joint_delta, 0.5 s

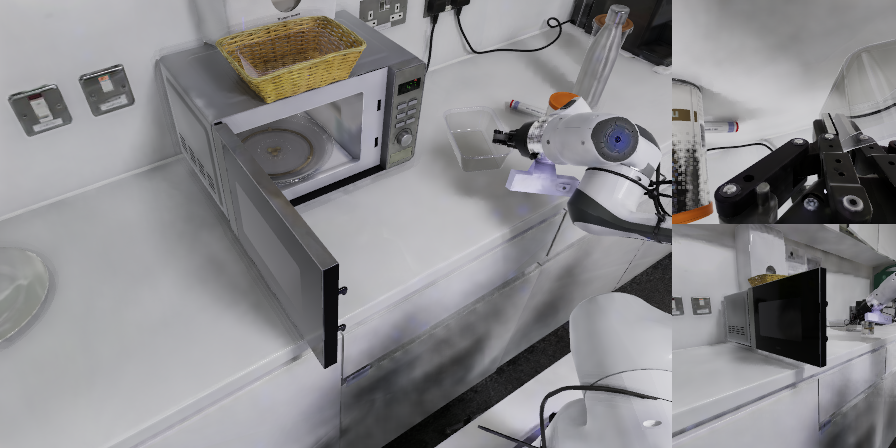R joints -126 69 86 -134 -122 152 70, 523 -343 84, 77 -26 -58, 44 88 19, 8. Camera -54 444 741, 59 -38 -71, -53 -85 0

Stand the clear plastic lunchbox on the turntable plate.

R314431617293686582333493
